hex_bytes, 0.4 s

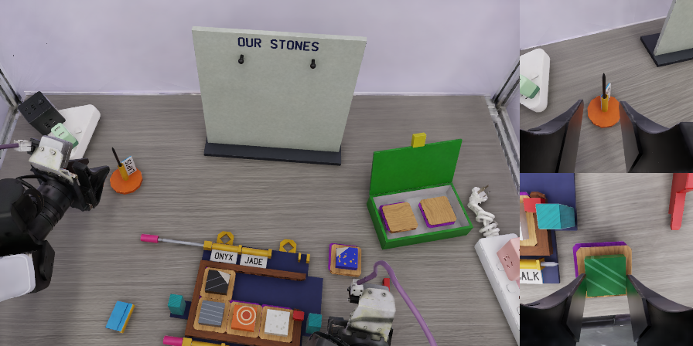R 142 801 157, 4 83 56, 99 5 -14, 40. L -299 721 478, 34 11 93, 94 1 -34, 35. Camera 861, 0 84 54, 100 -1 0

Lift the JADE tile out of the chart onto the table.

7E97FE82A802808806FFF800800800800800800968
